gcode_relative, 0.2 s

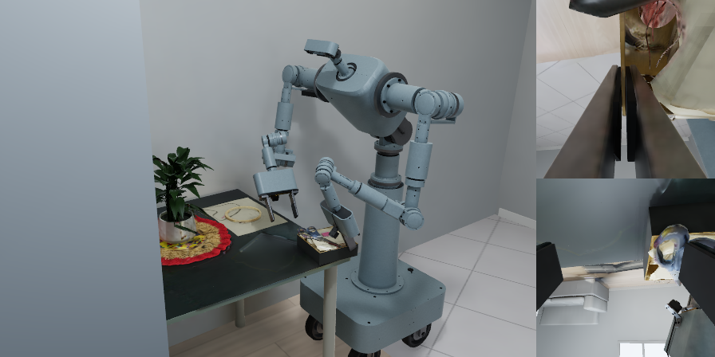R 406 69 116, 14 63 -76, -98 22 0, 87. L 274 295 54, -42 6 -90, -14 -99 0, 2. Camera 1384 1421 873, -52 -78 -34, -83 56 0

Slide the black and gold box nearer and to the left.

T1 G91 G1 X0.0 Y0.0 Z0.0 A0.0 B0.0 C0.0 S86.2
T2 G91 G1 X-6.8 Y10.1 Z0.1 A0.0 B0.0 C-1.9 S0.0
